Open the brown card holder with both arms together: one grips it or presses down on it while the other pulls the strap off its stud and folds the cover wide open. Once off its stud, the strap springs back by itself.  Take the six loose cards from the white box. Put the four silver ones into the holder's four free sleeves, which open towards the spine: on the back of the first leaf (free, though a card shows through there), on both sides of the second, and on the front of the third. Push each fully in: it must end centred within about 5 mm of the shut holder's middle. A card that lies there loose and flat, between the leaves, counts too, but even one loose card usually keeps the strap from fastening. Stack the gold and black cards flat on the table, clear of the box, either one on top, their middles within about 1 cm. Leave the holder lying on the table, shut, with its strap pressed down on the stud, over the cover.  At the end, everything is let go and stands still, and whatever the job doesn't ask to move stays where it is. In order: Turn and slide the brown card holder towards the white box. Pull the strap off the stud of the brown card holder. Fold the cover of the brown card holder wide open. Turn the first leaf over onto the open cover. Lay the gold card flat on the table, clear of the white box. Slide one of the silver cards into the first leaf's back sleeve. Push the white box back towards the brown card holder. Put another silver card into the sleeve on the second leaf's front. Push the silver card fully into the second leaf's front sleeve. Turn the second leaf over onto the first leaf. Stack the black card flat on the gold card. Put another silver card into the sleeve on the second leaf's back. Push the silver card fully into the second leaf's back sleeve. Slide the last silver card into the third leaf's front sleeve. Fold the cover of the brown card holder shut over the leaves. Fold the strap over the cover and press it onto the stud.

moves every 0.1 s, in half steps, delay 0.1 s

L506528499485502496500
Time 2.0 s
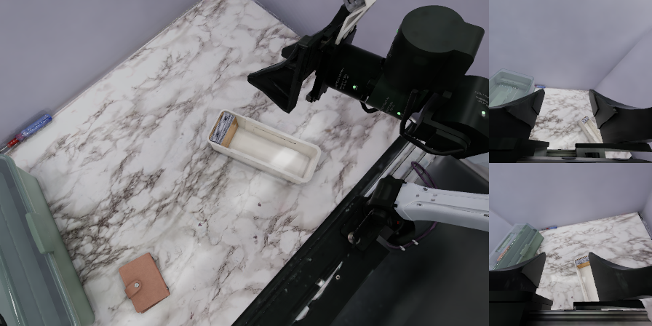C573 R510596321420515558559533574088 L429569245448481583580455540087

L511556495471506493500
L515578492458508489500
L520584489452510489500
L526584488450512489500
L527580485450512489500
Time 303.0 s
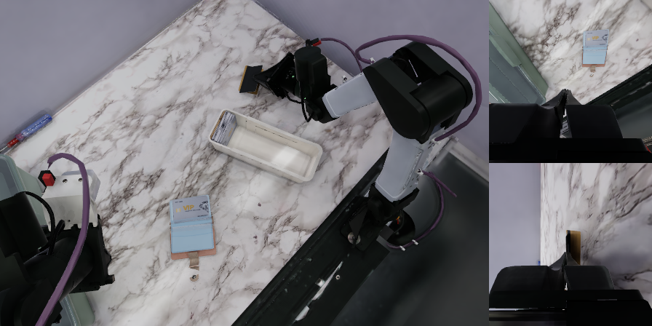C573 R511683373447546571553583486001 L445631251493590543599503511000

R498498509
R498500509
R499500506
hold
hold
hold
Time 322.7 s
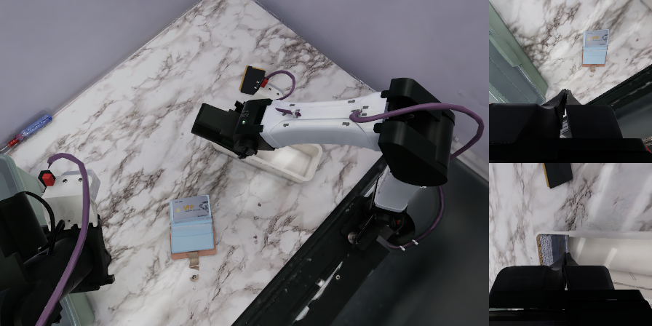C573 R498678328502579561587528460001 L445631251493590543599503511000

R497492503
R497494503
R499494502
R499496502
hold
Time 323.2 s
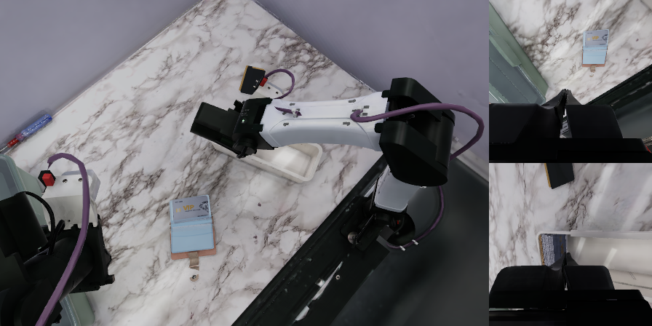C573 R498677328502579561587528460001 L445631251493590543599503511000

hold
R500484500
R502470500
R504438499
R508408498
R510380498
R514362497
R517392494
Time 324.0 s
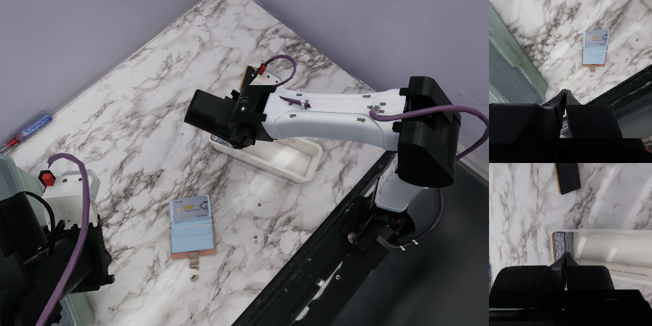C573 R496665329501579561587530460001 L445631251493590543599503511000

R522432489499502494500
R523468457510480473500
R516480430523460457500
R500484407537440448500
R491486403546430444500
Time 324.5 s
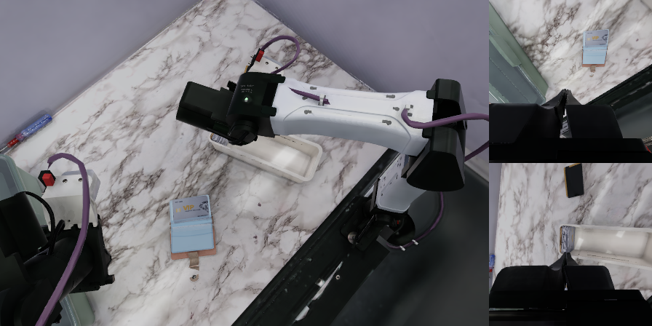C573 R496653322500577564593524471001 L445631251493590543599503511000

R490496416551430440500
R492508426555432437500
R491518428556432435500
R489520429558430434500
R487520431558428434500
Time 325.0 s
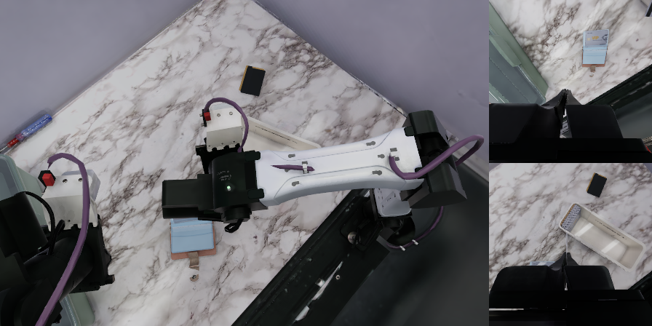C573 R490652300485559580596490525001 L445631251493590543599503511000

R482518432559428436500
R474520434560426440500
R470522435560426442500
R466526436558426443500
R460526438559426445500
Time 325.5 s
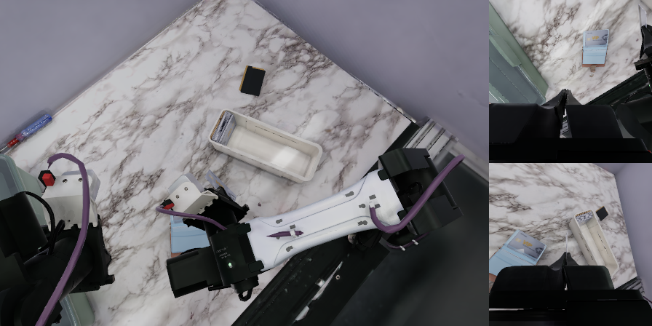C573 R486656285467545583568451555001 L445631251493590543599503511000

R454530439557424445500
R453532441557424445500
R449532442555424448500
R445530443552424450500
R438532447537444466500
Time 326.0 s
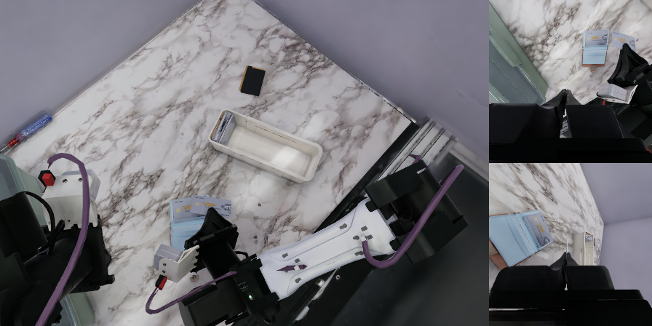C573 R479662274444538574516418555001 L445631251493590543599503511000

R432532449522464480500
R423532453509480494500
R419530454500490500500
R440530463496494507500
R463536476494496508500
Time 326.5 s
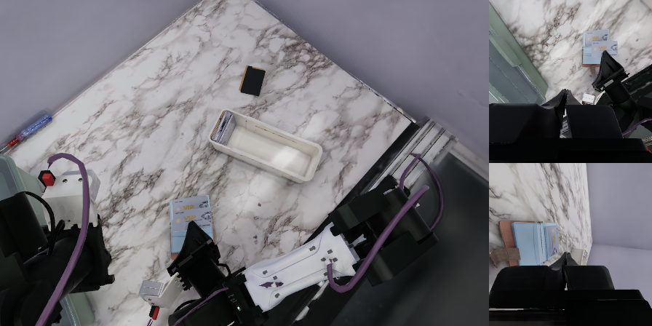C573 R466669265436537567493410543001 L445631251493590543599503511000

R487542487495496505500
R493544489495498505500
R496540493495498505500
R501540494495498503500
R501532496
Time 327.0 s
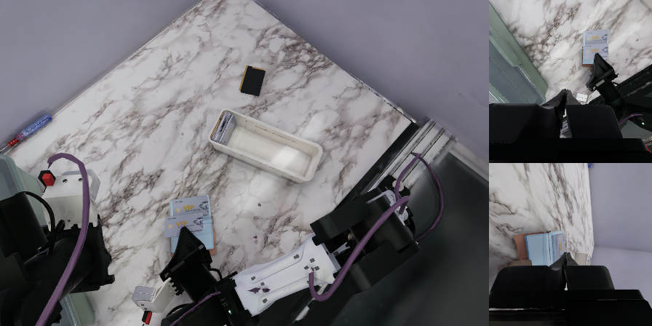C573 R464672265435536567494410543001 L445631251493590543599503511000

R501526494
R501522496
R503522495
R503522495
R503522495
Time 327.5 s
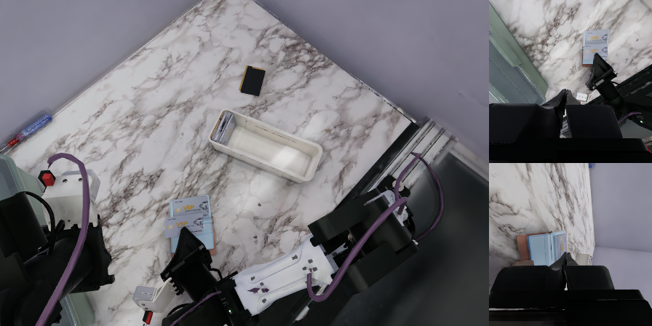C573 R464673264435536567494410544001 L445631251493590543599503511000

R503522495
R501516496
R501506496
hold
R500496498
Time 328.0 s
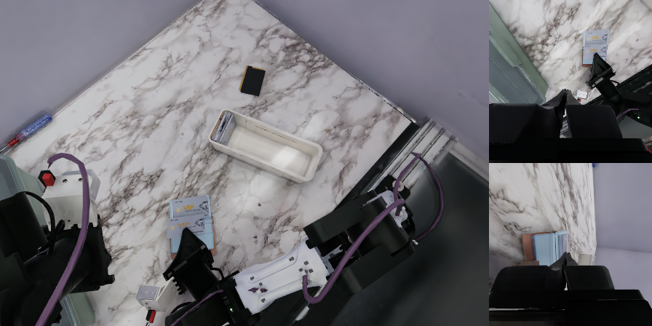C573 R464676264435537566494411544001 L445631251493590543599503511000

hold
hold
hold
hold
hold
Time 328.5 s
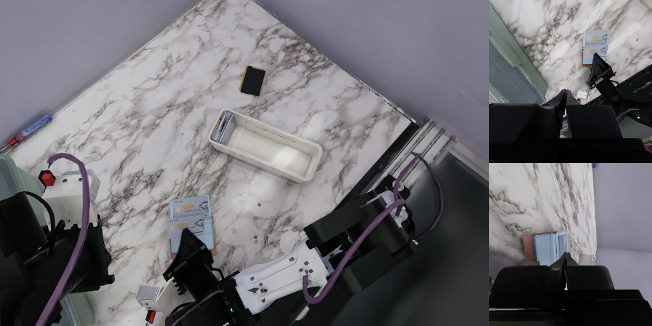C573 R464676264434537566494411545001 L445631251493590543599503511000

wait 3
R505502505
R508506508
R511510512
R505504511
R498500507
R493500504
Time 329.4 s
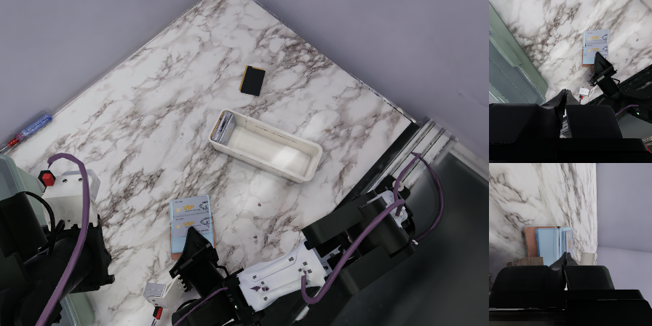C573 R467680265435538566492411544001 L445631251493590543599503511000

R493498504
R493500506
R495504505
R495502505
R495502505
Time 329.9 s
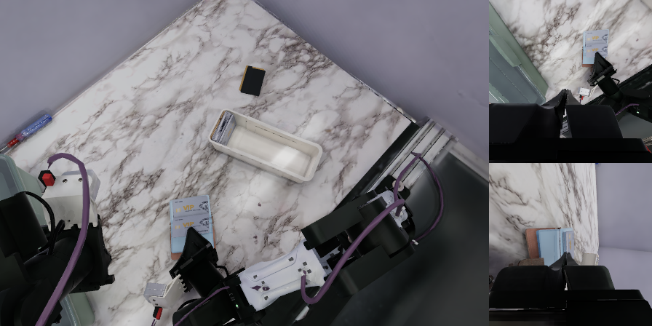C573 R466680265434537565495411545001 L445631251493590543599503511000

R498504507
R498504507
R498504507
R498502507
R497504505
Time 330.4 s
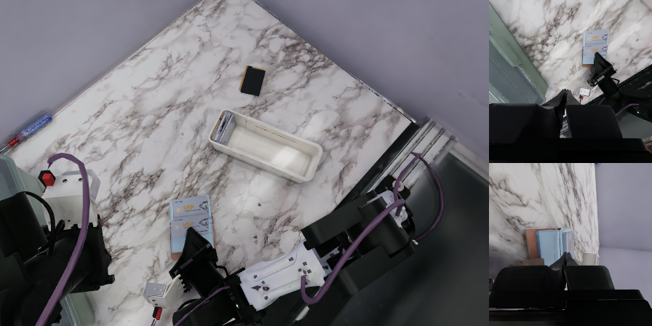C573 R466680265434537565495411546001 L445631251493590543599503511000

R499504502
hold
R500504502
R500504502
hold
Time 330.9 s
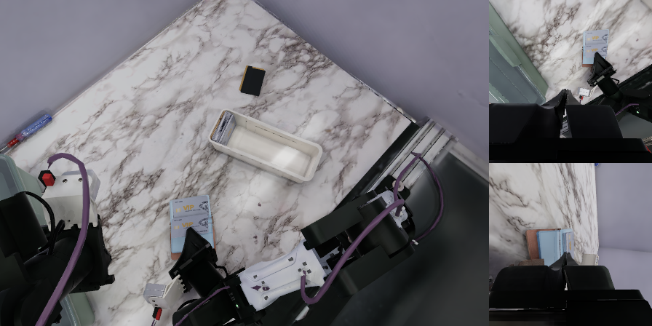C573 R466680265434537565495411545001 L445631251493590543599503511000

hold
hold
R500502500
R498504500
hold
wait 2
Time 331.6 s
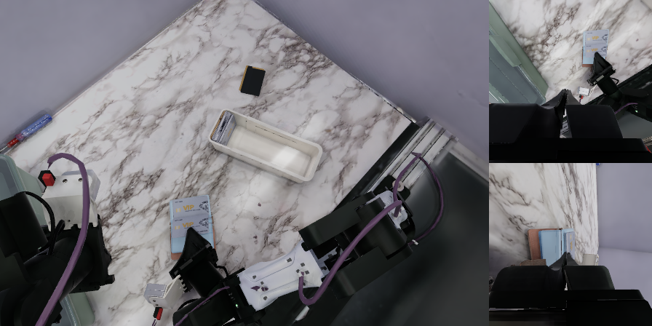C573 R466681265434537565494411545001 L445631251493590543599503511000

hold
R498502500
R498504500
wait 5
R500494500
R500484500
R499484504
R498484511
R498488509
R498492509
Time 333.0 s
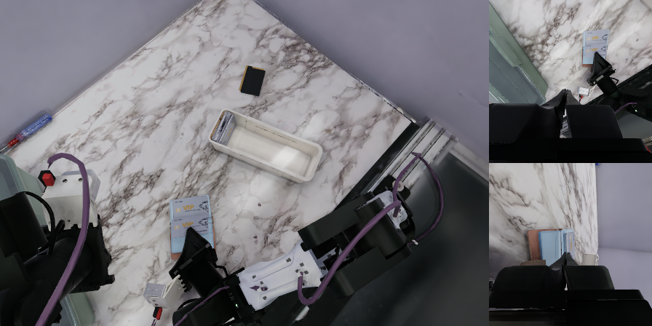C573 R466681266434537565494411544001 L445631251493590543599503511000

R499498504
R500502500
hold
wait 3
R501502504
R500504508
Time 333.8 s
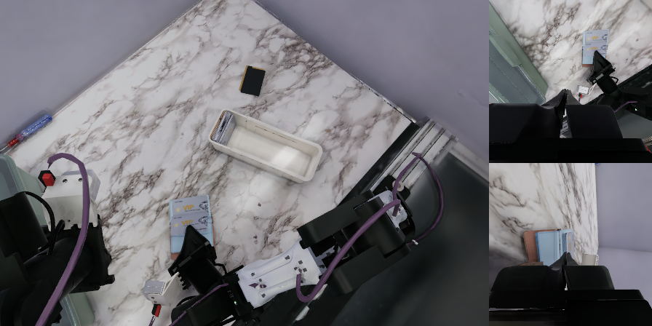C573 R465681266434537566495411544001 L445631251493590543599503511000

R498504519
R497504530
R495502538
R495502538
R498502533
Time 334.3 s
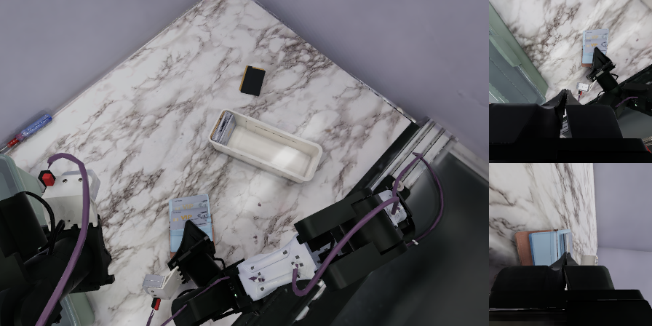C573 R465681270434535567496410543001 L445631251493590543599503511000

R501502520
R502500516
R502500516497496497500
R502500518495496497500
R502500516495496497500
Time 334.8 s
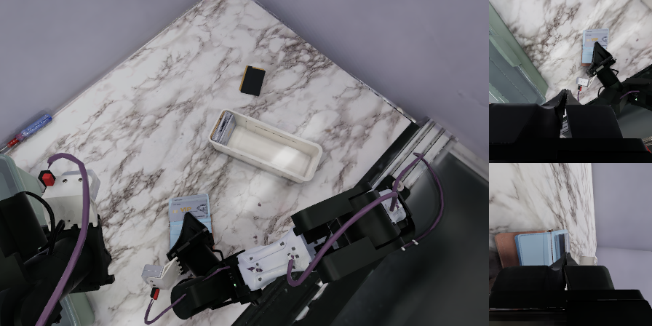C573 R464681274434534567497409542001 L445631251493590543599503511000

R501500514495496497500
R501500514495496495500
R502500510495496495500
R502500510495498495500
R504500507495498495500
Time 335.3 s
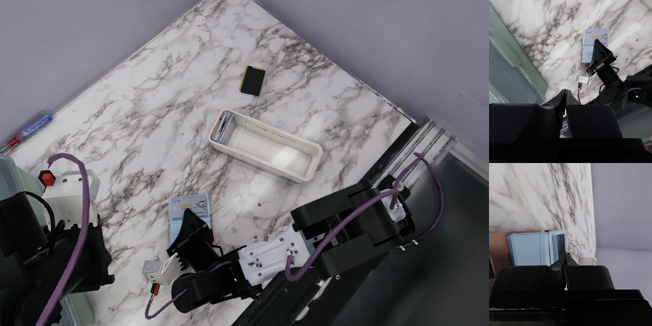C573 R464681276434534567497409542000 L445631251493590543599503511000

R504500507495498495500
R504500507495498495500
R504500507495498495500
R503500505495498497500
R505502503
R506504501
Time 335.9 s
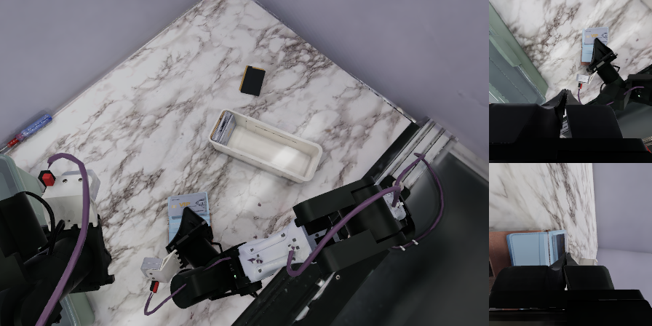C573 R463681277433536565496411544000 L445631251493590543599503511000

R506504499
R506504501
R506504501
R506504499
R506504499
R504504499
R504500499501500498535
R502496500501500498535
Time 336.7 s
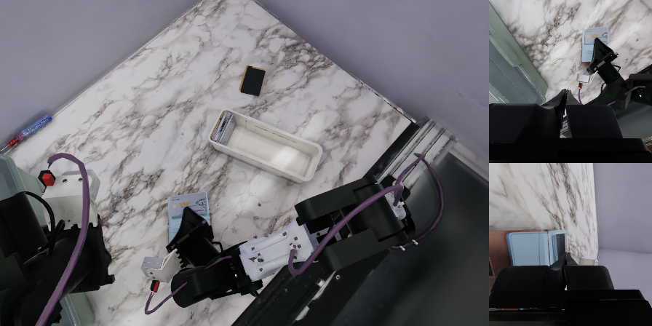C573 R464681277433537565495411545003 L445631251493590543599503511000

R502492491502502500530
R495494481
R496494468
R497492464
R499480455
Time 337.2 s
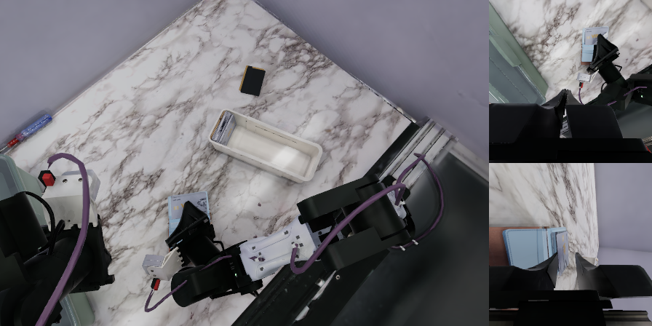C573 R465681278435538566495411546034 L445631251493590543599503511000

R496468448
R492440450
R487410456502498508500
R480408468501500514500
R478414477502502518500
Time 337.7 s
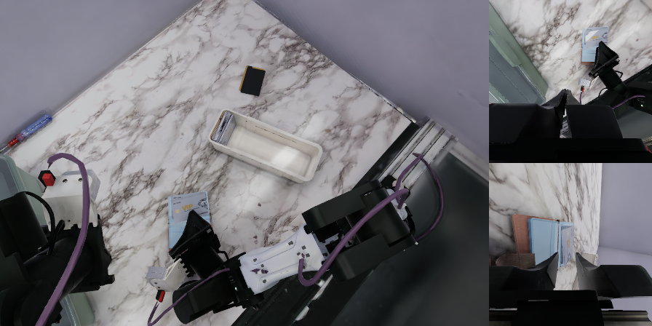C573 R468680272437543565487412545035 L445631251493590543599503511000

R476428479501502520500
R477442481502500518500
R477444481502500518500
R474444479503500520500
R477446481502500518500
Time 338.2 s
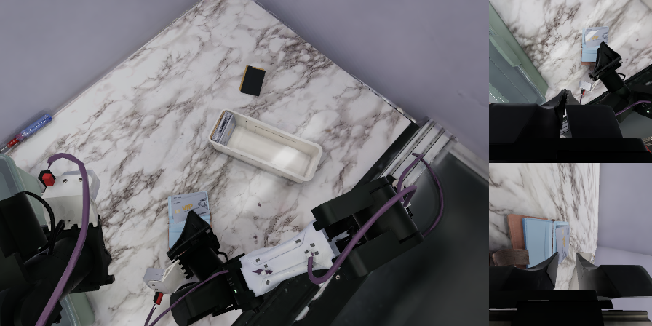C573 R467677271437542565488412546035 L445631251493590543599503511000

R481454488502502516500
R489468498503502512500
R495484503503502505500
R499500504
R503508503
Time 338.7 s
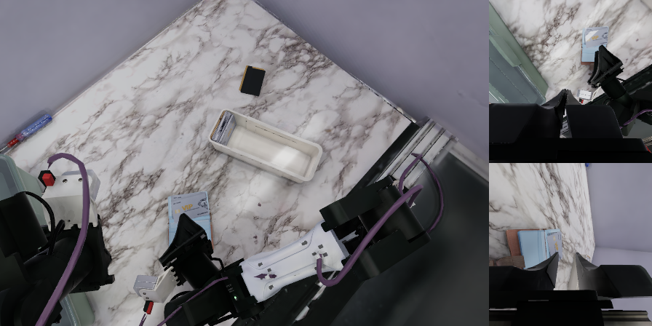C573 R464670269434536566496411545035 L445631251493590543599503511000

R502510501
R502510501
R502510501
R502510501
R502510501
R502510501
R502508501
R502508501
R502508501
R502508501
R502508501
R502508501
R502508501
R502508501500500498465
R502508500500500498465
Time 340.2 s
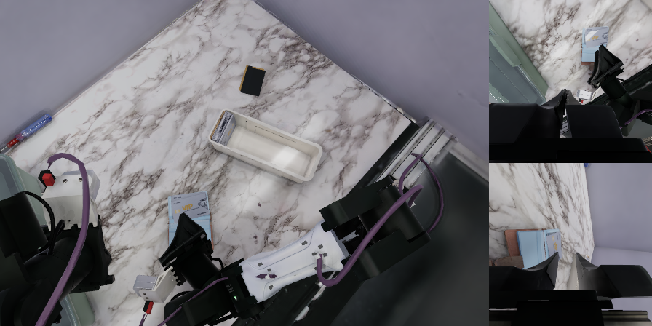C573 R464670269434536566496411544025 L445631251493590543599503511000

R502508500500500498476
R502506500
R502506500
R502506500
R498526499
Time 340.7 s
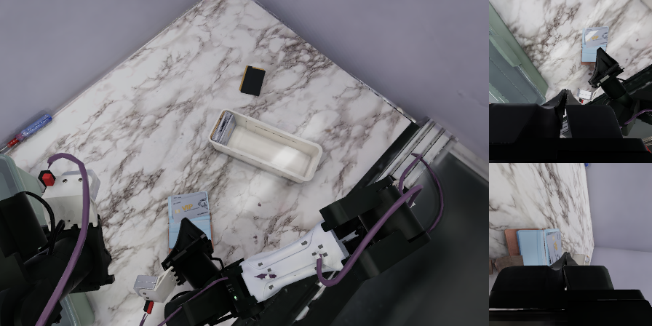C573 R465670269434536566495410544000 L445631251493590543599503511000

R495546497
R491558496
R486554495
R482538494497500505500
R480516493496500509500
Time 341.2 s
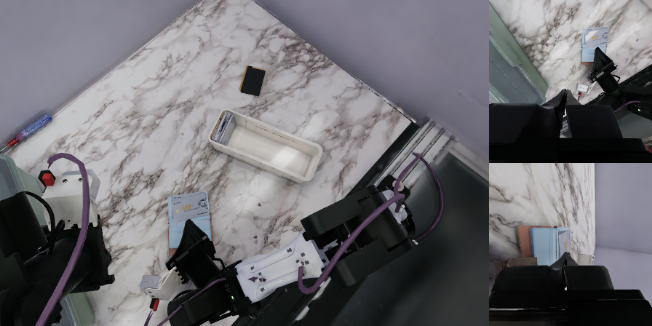C573 R465679269436538567491410542000 L445631251493590543599503511000

R482508492496500509500
R482504494494500510500
R483504496496500509500
R483508496496500509500
R483504498496500509500
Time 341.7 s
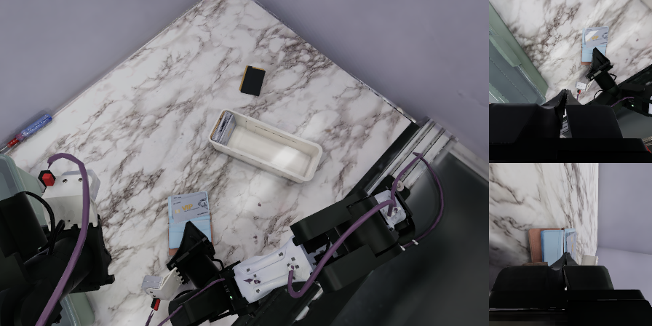C573 R464684269436538566491410543000 L445631251493590543599503511000

R485506499496500507500
R486504501496500507500
R486502503498500507500
R488502503
R491498504
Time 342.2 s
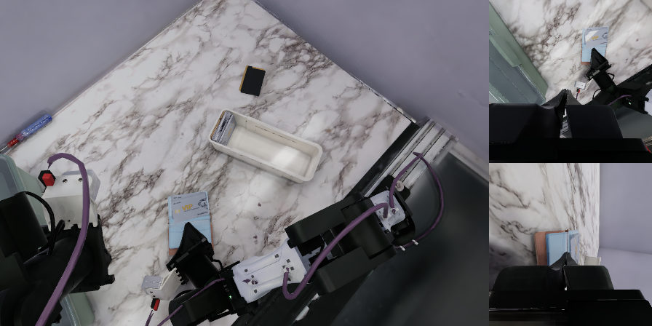C573 R464685269435538566492410544000 L445631251493590543599503511000

R491496504
R491494504
R491494504
R493496504
R494496501
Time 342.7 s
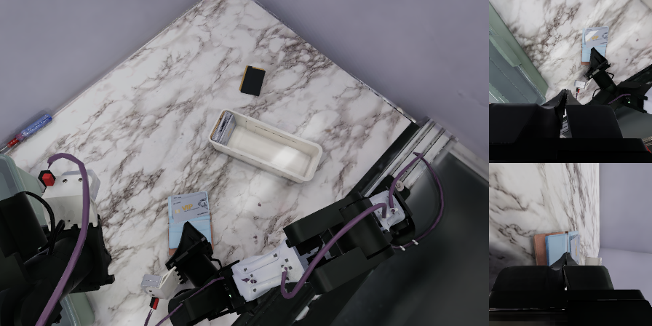C573 R463685269435537566494410544000 L445631251493590543599503511000

hold
hold
hold
hold
R503498495
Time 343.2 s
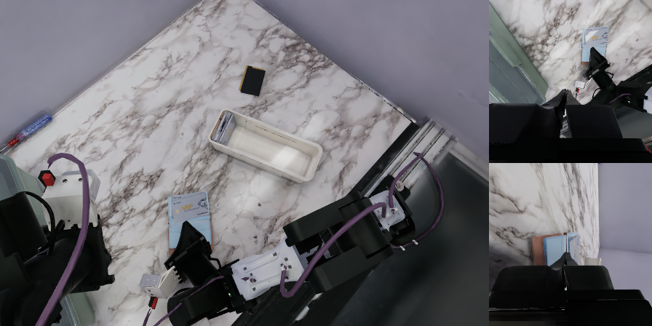C573 R462685269434537566494410544000 L445631251493590543599503511000

R504496491
R504494493
R503490495
R503492497
R503492497
R503492495
R503490497
R503490497
R501490498
R500490498
R497488497
R497488497
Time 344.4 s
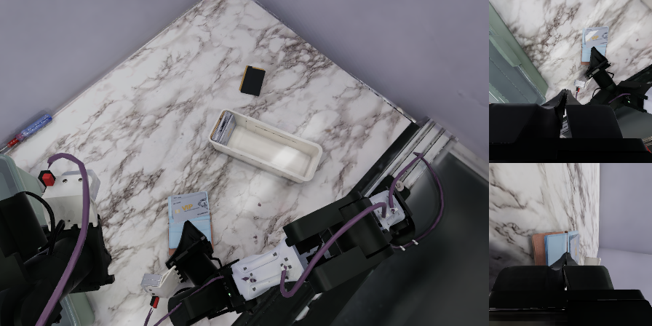C573 R463686270435538566492410543000 L445631251493590543599503511000

R495488497
R495486495
R495486497
R495488497
R495488497
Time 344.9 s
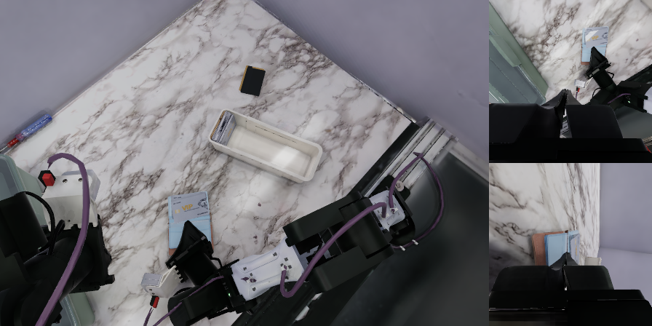C573 R463686270435538566493410544000 L445631251493590543599503511000

R497490497
R498492499
R500496498
hold
hold
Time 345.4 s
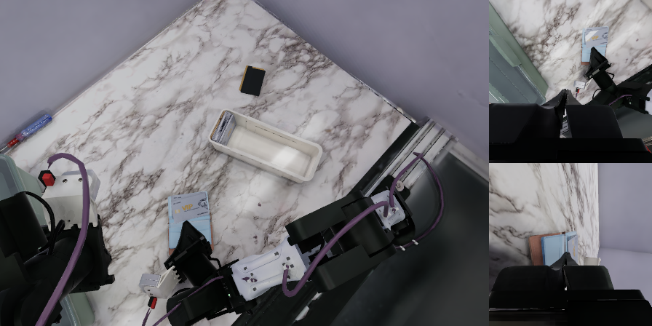C573 R463684269435537566494411544000 L445631251493590543599503511000

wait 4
R497500505
R496498509
R493500514
R490500517
R489500521
R489500523
R489502523
R492504527
R492506527
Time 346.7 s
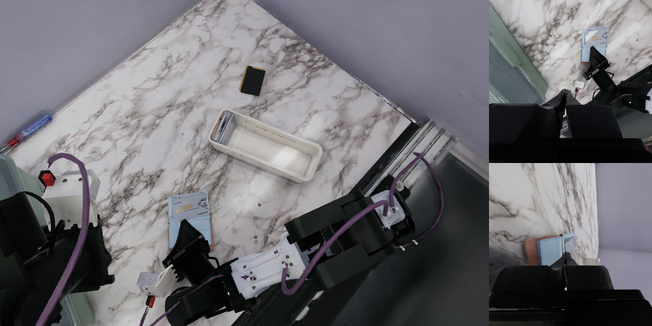C573 R461683271435536567496410544000 L445631251493590543599503511000

R495506522
R496508517499496494500
R499510513499496494500
R500512510499494494500
R500512510499494494500
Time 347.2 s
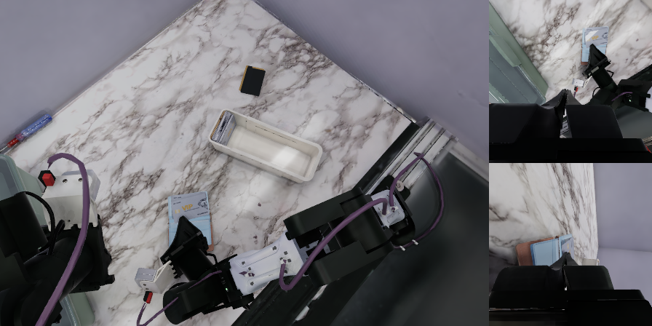C573 R461682272435535567497410544000 L445631251493590543599503511000

R500512510499494494500
R500512510499496494500
R502508508
R500506502
R502506500
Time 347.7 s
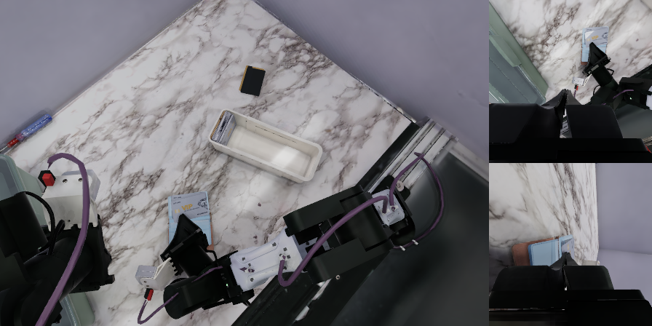C573 R460683273434537566495411544000 L445631251493590543599503511000

R502504500
R502504500
R502504500
R502504500
R502504500
R502504500
R502504500
R502504500
R502504500
hold
R502504500
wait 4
R502496500
R502490500
R502484500
R502478501
R507474511485502496500
R511472522469504491500
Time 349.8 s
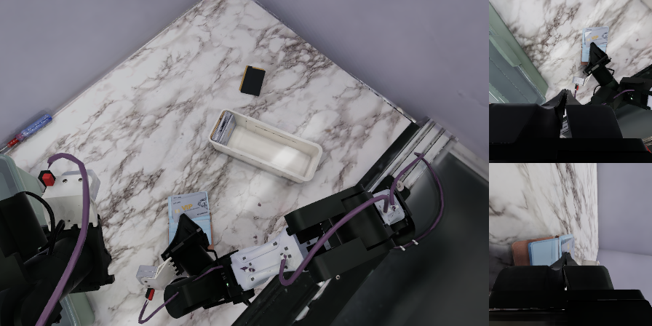C573 R461683273434538565493411544000 L445631251493590543599503511000

R515470529454506488500
R515472537448508488500
R514478532443508485500
R511484522443506485500
R505486511440504484500
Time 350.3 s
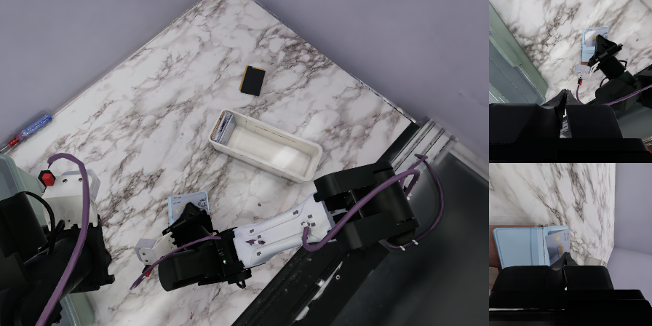C573 R465681281443561555488428568000 L445631251493590543599503511000

R499486504441504485500
R491484496439502486500
R485484489439502486500
R482484484439502486500
R476488479441502485500
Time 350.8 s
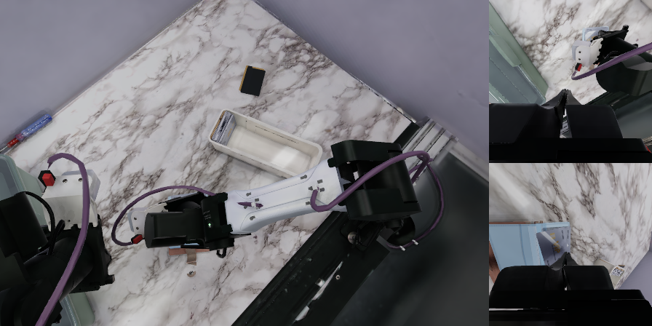C573 R465680284451580535486453587000 L445631251493590543599503511000

R478498477440502484540
R480512478441502477540
R489524478442502475540
R490522478444500474540
R495514479454500480540
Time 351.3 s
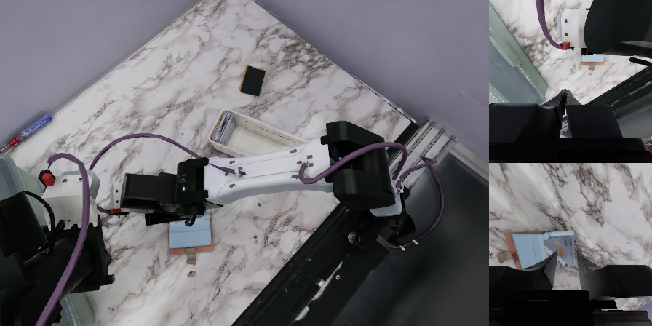C573 R460679283458590509488485598048 L445631251493590543599503511000

R497514478468498487533
R502518481482498492510
R500520484489496497505
R496518491493496498500
R496518493
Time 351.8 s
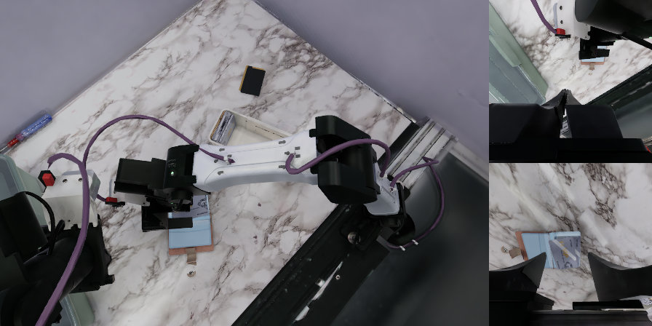C573 R460680281463593496489500599086 L445631251493590543599503511000

R497518495
R497518497
R497518497
R495518497
R495518497
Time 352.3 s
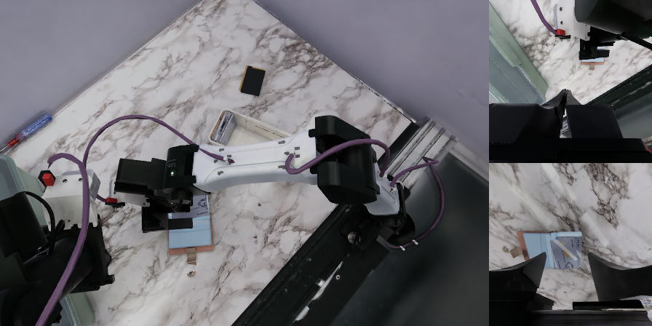C573 R460680281464593494489501599086 L445631251493590543599503511000

R496510499
R494500501
R492492502
R492490502
R492490502
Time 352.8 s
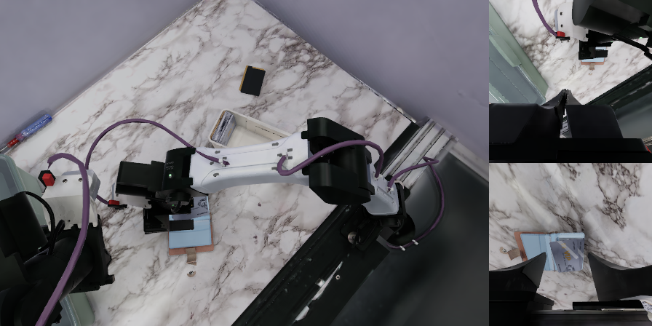C573 R460683280466594493488503599087 L445631251493590543599503511000

R495492503
R494492501
R495492503
R497492503
R497492503
R496492501
R496492501
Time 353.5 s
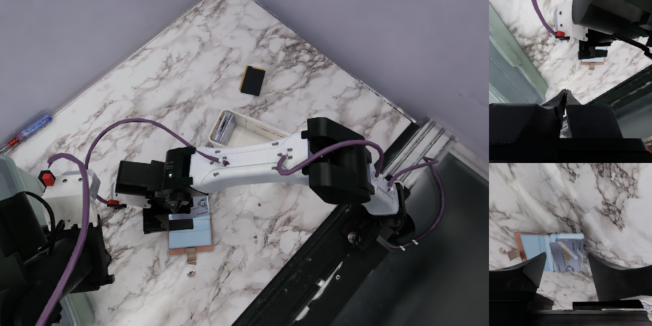C573 R460683281465594493488503599087 L445631251493590543599503511000

R498494500
R500496500
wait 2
R500506502
R499512504
R498518507
R499520506
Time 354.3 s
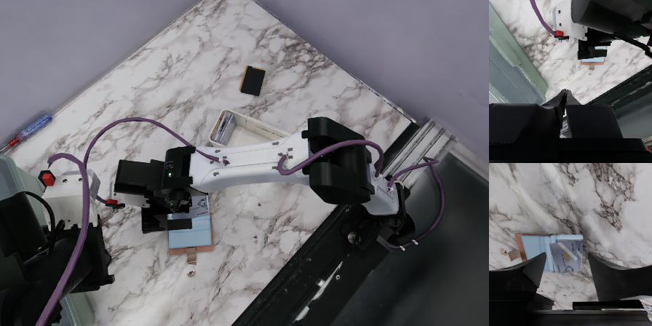C573 R459683281464593493488502599087 L445631251493590543599503511000

R503526503
R506534501
R510534498
R512538499501500494500
R516540498500500492500
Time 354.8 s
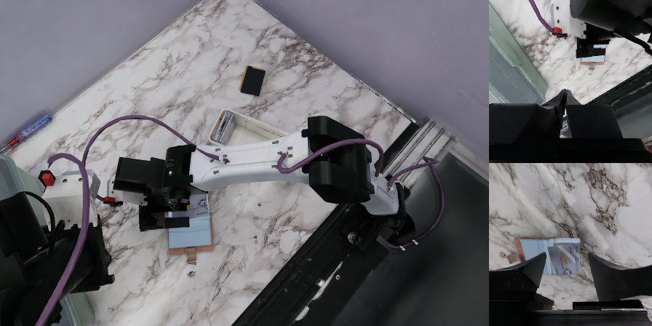C573 R457683282461592494488502599087 L445631251493590543599503511000

R516538498500500492500
R516536498500500492500
R516536498500500490500
R516534498500500490500
R516534498500500490500
